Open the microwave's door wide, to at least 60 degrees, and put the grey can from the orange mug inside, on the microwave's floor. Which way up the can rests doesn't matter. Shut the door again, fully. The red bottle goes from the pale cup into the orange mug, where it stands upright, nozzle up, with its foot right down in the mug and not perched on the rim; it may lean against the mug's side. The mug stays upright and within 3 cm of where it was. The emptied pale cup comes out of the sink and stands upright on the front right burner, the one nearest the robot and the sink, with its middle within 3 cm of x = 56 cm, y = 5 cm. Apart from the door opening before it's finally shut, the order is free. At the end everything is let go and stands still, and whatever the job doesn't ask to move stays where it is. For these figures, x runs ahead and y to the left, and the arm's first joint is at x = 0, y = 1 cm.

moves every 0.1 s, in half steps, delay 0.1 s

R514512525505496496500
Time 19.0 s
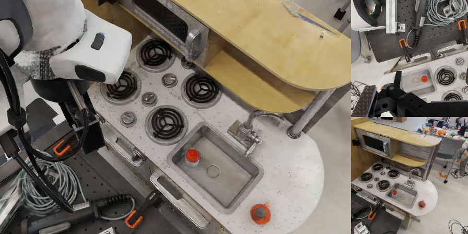C566 R463630304493599486448508585087e378555234

R526524550509492495500
R531528557510492493500
R534536569511488494491
R537538576513488494491
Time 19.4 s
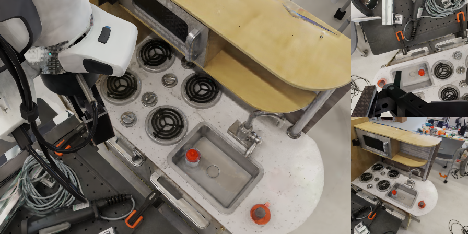C566 R467633309497599489446507584087e381554235

R539540584515486493491
R530532568513488496500
R529532571513488496495
R532530576515488495495
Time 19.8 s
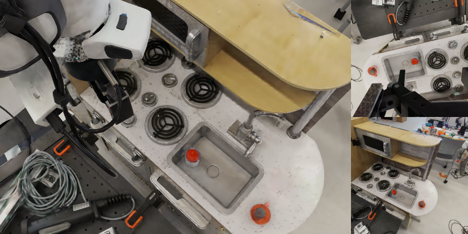C566 R473639319502600494442506581078e386552240

R537532585518486492495
R528526569515490495500
R529528571513488496495
R532528576515488495495
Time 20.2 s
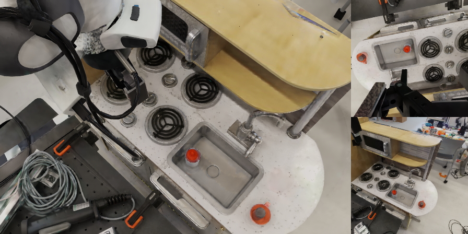C566 R478643329506600501438503578073e392550244

R538530587517486495495
R531524572513490496500
R534526575513488496494
R539524582515488495494
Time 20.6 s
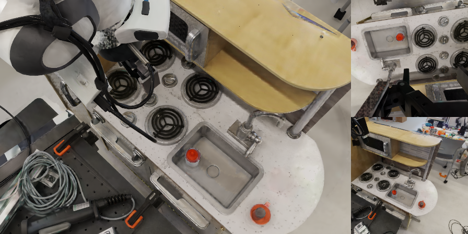C566 R483649338510599508434501575068e397549249

R544528591517486493494
R536522575513490496500
R539526576513490496495
R542528581515488495495
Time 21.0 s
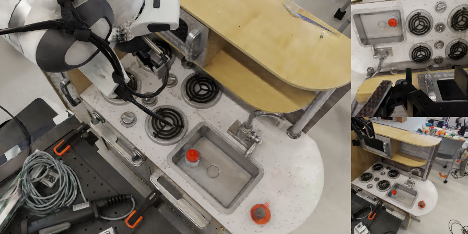C566 R488653348513598515430499571062e404549256

R547530588517488493500
R538524572511490496500
R541532569510492497500
R546536572510492497500
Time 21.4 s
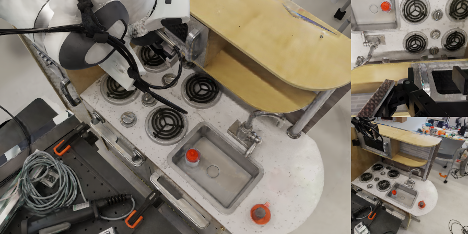C566 R493658357516597521427497568057e411550263

R551540576510494497500
R555548575508494498494
R556552570506496500494
R552548563504498501494
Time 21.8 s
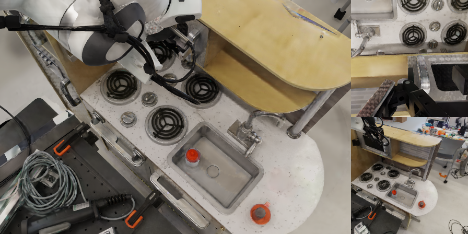C566 R499665366517596524425497566054e418552271

R542536552
R537526545
R533518538
R530514535
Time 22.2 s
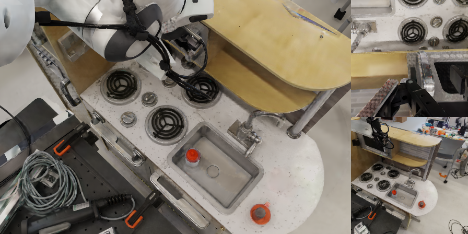C566 R504672372516596524425496566051e425556279

R526510529
R523510526
R522508524
R522508524
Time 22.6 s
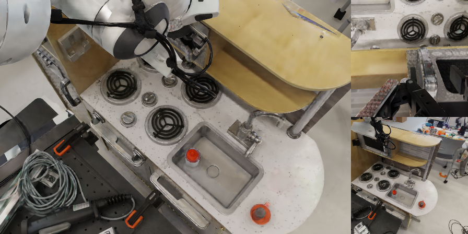C566 R506675374516596524425496566051e428558282

R522508522
R521506521
R518504517
R516500516
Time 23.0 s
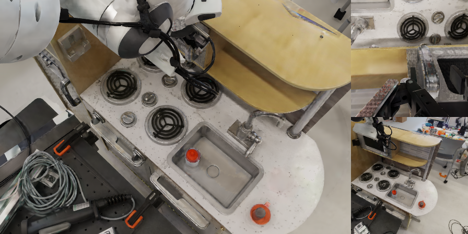C566 R508677376516596524425496566051e429559284

R512496513
R512494511
R512494511504498499460
R512494511504498499460
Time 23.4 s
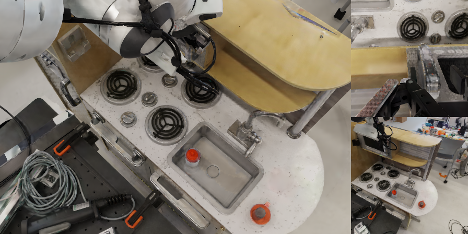C566 R508677376516596524425496566051e430559284

R509496510504498499460
R506498506502500499463
R503500503502500499478
R503500501502500499477
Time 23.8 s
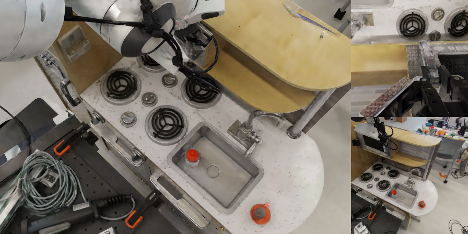C566 R509676377516595526424495565022e430560284

R503500501502500499477
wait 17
R486500488502508499490
R469500476500516500490
R452500461500526500490
R433500448498532501490
R417500438498536501490
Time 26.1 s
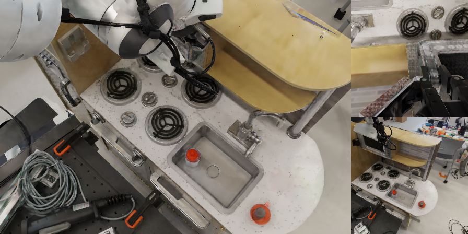C566 R508676376518595525428495569022e429559284

R409500437498536501490
R403500438499536503490
R402500443501536502490
R401500447501534502490
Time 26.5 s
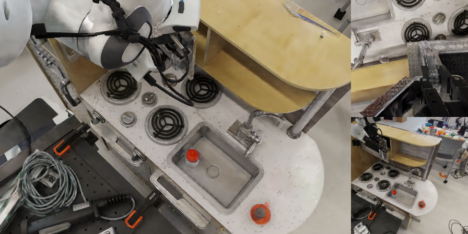C566 R500676370522595521440496580022e423556280

R403500451501534502490
R421500462501524502490
R441500473501516502490
R458500480500508500490
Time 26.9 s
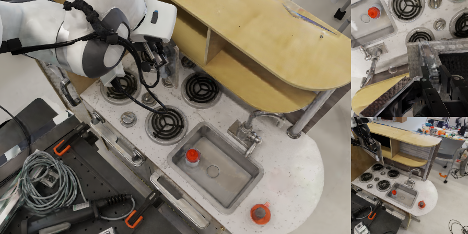C566 R491676365524595518453495588022e419553275

R465500484
R468500485500504500520
R470500484500502500520
R472500486498502501520
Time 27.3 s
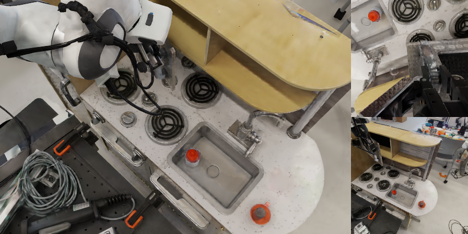C566 R489676365524595518454495589025e418553274

R479498488499500498514
R497490490
R510486493
R515488495
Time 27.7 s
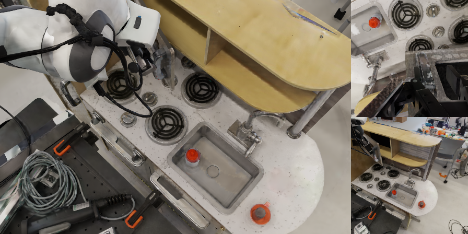C566 R485677364524596517454495589042e416552273

R514494498
R510500499
R506502500
R503504501
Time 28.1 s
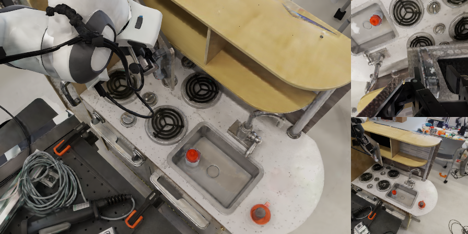C566 R486676363525595518455495589042e416552271

R501504504
R482500491499494509500
R466498479499488515500
R451498459499482523500
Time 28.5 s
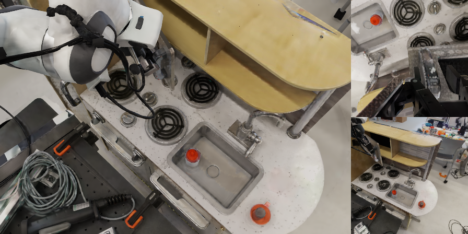C566 R486676363524595518454495588042e416552271

R444494442498478526500
R468498426502482520476
R495504418509486514476
R516514411512490511477
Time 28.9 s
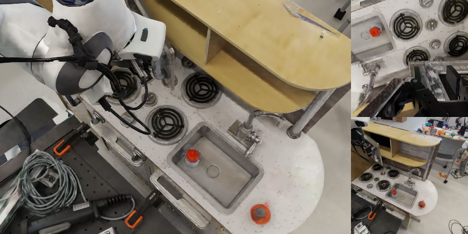C566 R482677356513597520446490584034e414551267

R515512434511494507491
R527516445513496507483
R534518454518498509482
R544520454520496510482
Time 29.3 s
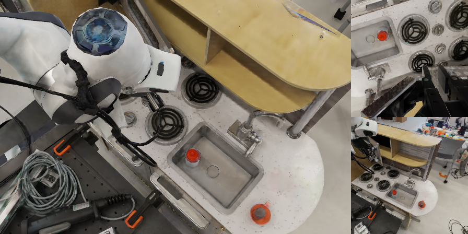C566 R487680344509597525444484581011e414550263

R560520483521500512495
R569522520522504516500
R575526552521506521500
R584528574522506522500
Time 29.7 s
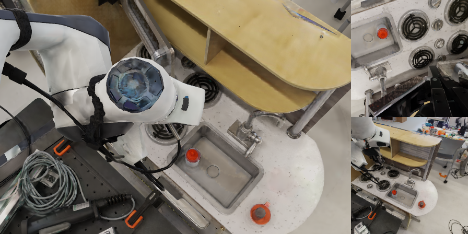C566 R494681337504593536446472579000e417551264

R593532582520506523500
R595534581520508523500
R589534589522504524500
R578532599527500525500
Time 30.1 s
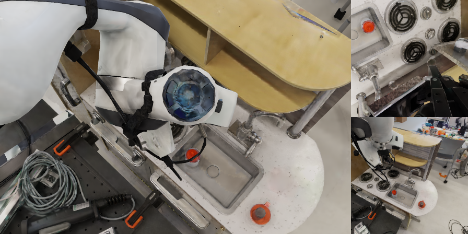C566 R505683345496589545454458578000e425554274

R557526587523498518500
R533520590521494514500
R509516596521490514500
R493510605523488514500
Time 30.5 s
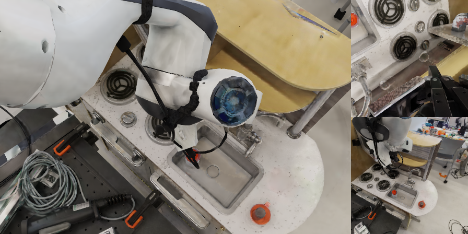C566 R512686353488584552458448574000e433560282

R490508608523486514500
R486508603525484513500
R483508598526482515500
R462508565525476511500
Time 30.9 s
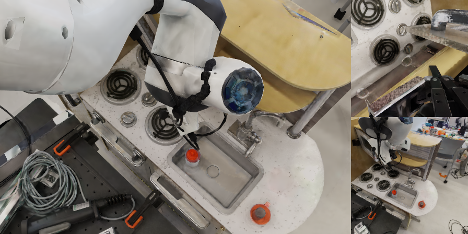C566 R509686365480579558456440567000e436563286

R442506535524472509500
R443502520521476506500
R430496505521476506500
R417492497521474506500
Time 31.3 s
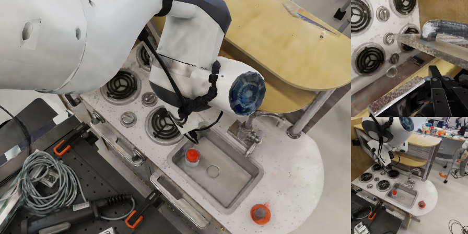C566 R502688368469574560451434556000e438565287

R414488494520476504500
R405480492521474502500
R398476490523472499500
R405474492523474499500
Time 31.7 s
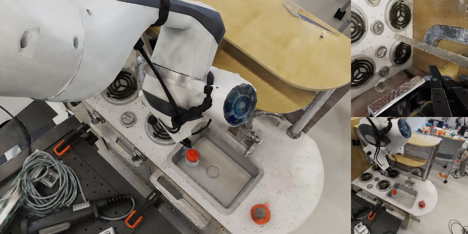C566 R492689365461570559444431545000e437563285

R402476502522474491500
R399478511524472482500
R419478517520480485500
R421482523521480479500
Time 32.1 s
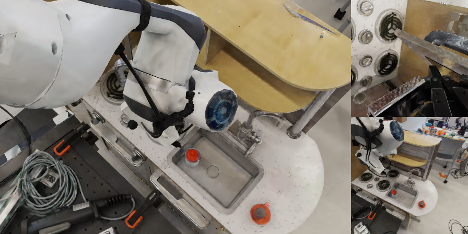C566 R479688363455568558435431531000e434560282

R419486530523480472500
R408490535523478466500
R397492539522478464500
R417488530517484474500
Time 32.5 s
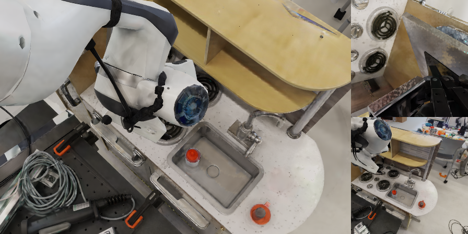C566 R469688365458569558422439516000e428557280

R421486527515488481500
R431484526516492484500
R437486526514494485500
R445488524513496488500
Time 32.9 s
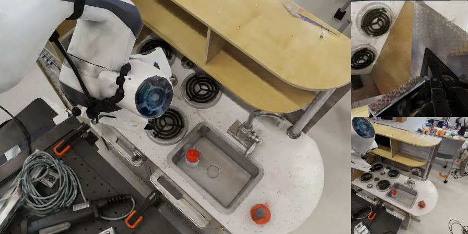C566 R458688369461571559415448506000e423555279

R451486524512498490500
R457486522510500493500
R462486520509502495500
R464486520509502495500
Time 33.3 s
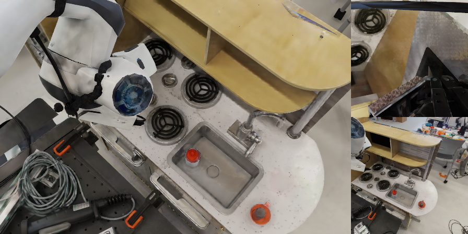C566 R452688370463571559412452503000e420554278

R469484520509502495500
R469484520509500495500
R468484519510500497500
R470484518508500498500
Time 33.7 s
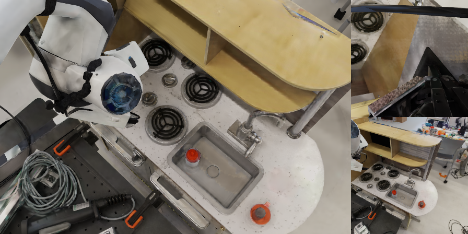C566 R449688371464571560411454502000e419554278

R476486516508502498500
R480486517508502498500
R484486516508502499500
R485486513506502500500
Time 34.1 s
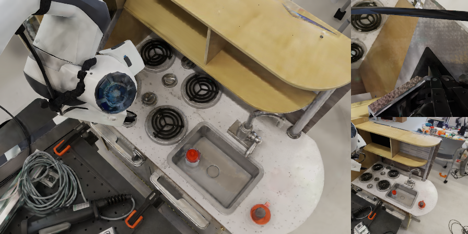C566 R447688372464571560411455501000e418554278

R487486512506504500500
R488486514506504500500
R487486512
R490490507
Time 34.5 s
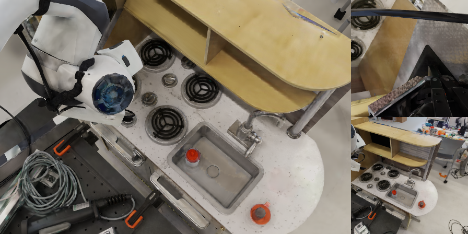C566 R446688373465570562411455501000e418553277

R495494504
hold
hold
hold
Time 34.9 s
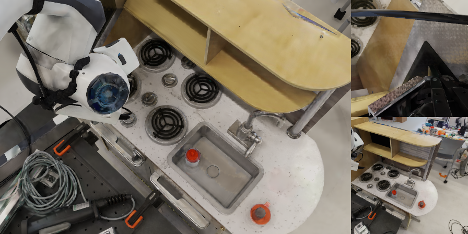C566 R445686374465570563411455501000e417553276

hold
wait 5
R526498481502502499516
R549496462503506497516
R554494458503508497516
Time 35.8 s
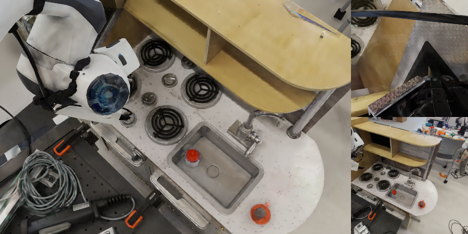C566 R446687373466570563411455501005e417553276

R564492450505508494525
R568486449506508494520
R572484448506508494520
R554484460507506496508
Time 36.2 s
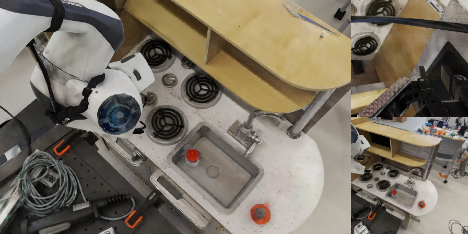C566 R457687366473570566409459506032e418553274

R554488460507506496519
R556492459507504496519
R567494454508506493518
R553494462507504496507
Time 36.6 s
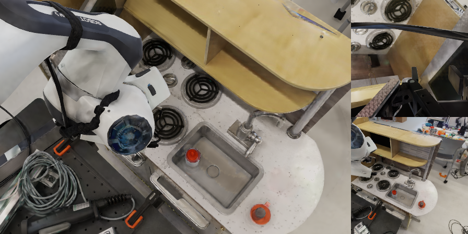C566 R467687359479570568408463510051e419552272

R554496464509504495508
R553496469509504495508
R561498468508504493516
R568500468508506493509
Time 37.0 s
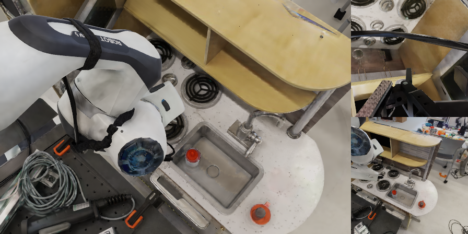C566 R477687353485569570406468512062e421552270

R574506462508506493519
R579512458506506492511
R584520454506508492510
R571522467505506494500
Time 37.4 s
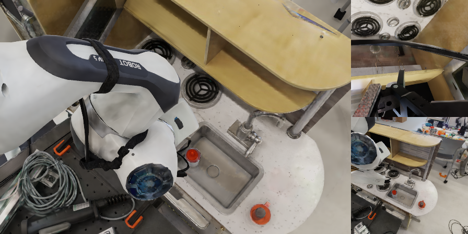C566 R486686345492569572405473516081e423553269

R572528469505504494505
R575532466503504495505
R583536459502504493505
R573532466503502495500
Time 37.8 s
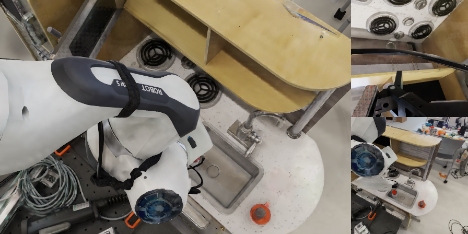C566 R495688338499568573405477519086e426553269

R575534464503502495500
R577538459503504495500
R582540453502504493500
R570538461503502495500
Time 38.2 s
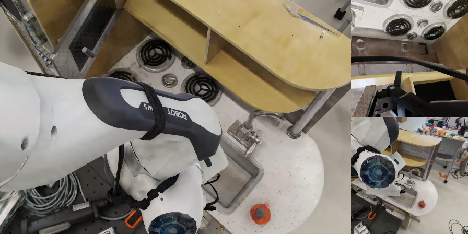C566 R504691331504568573404481522086e431555270

R571538459502502493500
R574540456502502493500
R580542449502504493500
R569538459
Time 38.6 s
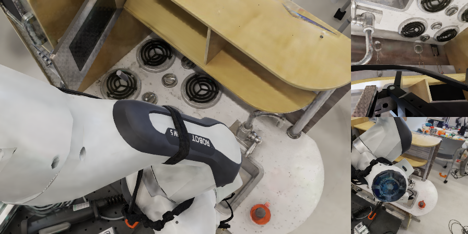C566 R513695323509568573404486525086e436558270

R572542456500502494500
R573544454500502494500
R580546447499502492500
R566540458
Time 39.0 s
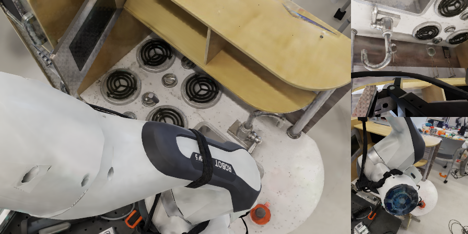C566 R522698315514568572404490528086e442561271

R569542453500502494500
R572544450502502493500
R579548444502502493500
R565544454
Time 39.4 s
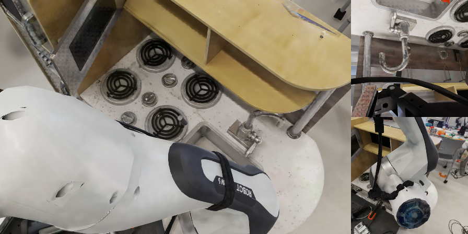C566 R531702307519568571405495530086e448565271

R567550454501502496500
R569556453500502494500
R574560449500502494500
R560554458
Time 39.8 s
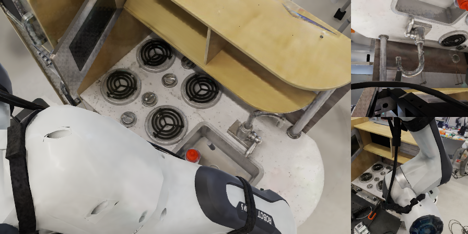C566 R540707299524567570406499533086e454570271

R559566460501498496500
R557578461
R559590460501498497500
R549580470
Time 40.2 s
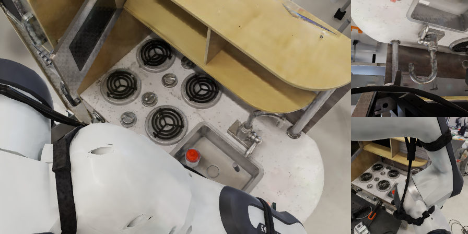C566 R547713293527567569406502534086e461576271

R544590473
R541596478
R540598481
R535590485
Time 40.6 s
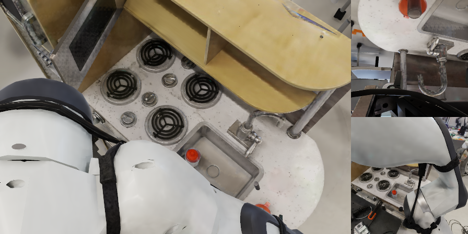C566 R551722289527567569406502535086e467584271

R525584486
R517576488
R512566490
R510558493
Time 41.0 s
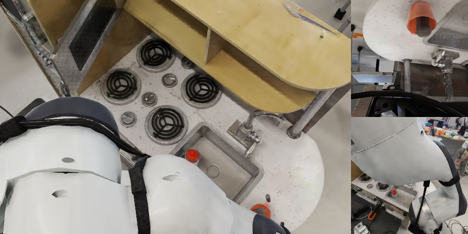C566 R554732286527568569406502535086e473592270

R508550493503498503500
R507544496e521546506
R505542496e519544507
R503542497
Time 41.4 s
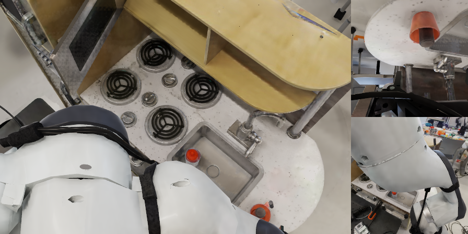C566 R555736285527568569406502535086e475596270

R503544495
R502540493
R501534496
R501530496
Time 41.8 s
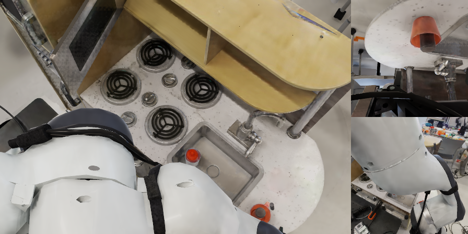C566 R555739285527568569407501536086e476598270

R501526497
R501524497
R501522497
R499522498
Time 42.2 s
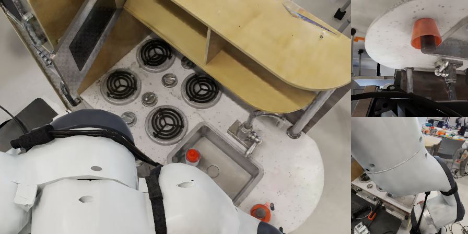C566 R555739285527567569407501536086e476599270

R499522496
R499518498
R500510500
hold
